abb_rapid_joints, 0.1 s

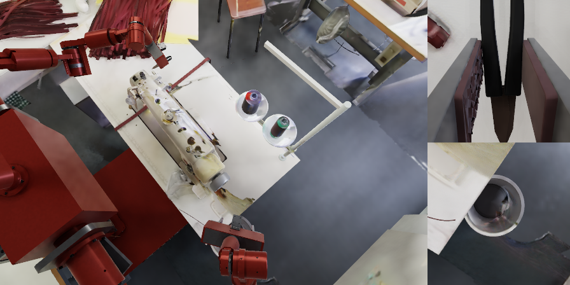R joints 157 -48 -105 -114 80 140 12, 327 -408 239, 26 6 -96, 59 -80 11, 94. L joints -131 -82 131 -76 -26 97 -32, 535 332 57, 14 2 -99, -9 -100 -3, 19. Camera 293 -331 1153, 16 19 -97, 77 -64 0
T_ROB_R: MoveAbsJ [157.4,-47.7,-104.5,-113.7,79.7,139.7,11.8], vmax, fine, tool0;
T_ROB_R: g_MoveTo 94.0;
T_ROB_L: MoveAbsJ [-130.8,-82.3,131.4,-75.7,-25.6,97.4,-32.0], vmax, fine, tool0;
T_ROB_L: g_MoveTo 19.0;

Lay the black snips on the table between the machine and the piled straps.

T_ROB_L: MoveAbsJ [-129.6,-82.2,131.5,-74.5,-25.1,94.7,-31.2], vmax, fine, tool0;
T_ROB_L: g_MoveTo 0.0;
